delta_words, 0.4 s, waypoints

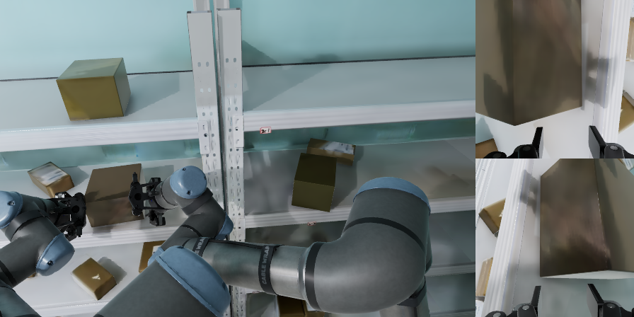R -285 636 701, -55 68 48, -16 -65 74, 48. L -484 640 655, -2 75 66, 16 65 -74, 47. Camera 696, -1 55 83, 100 2 0

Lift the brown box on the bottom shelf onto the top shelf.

R left 10 down 3 away 35 tipaway 0 close 1 L left 6 away 36 tipaway 0 close 1
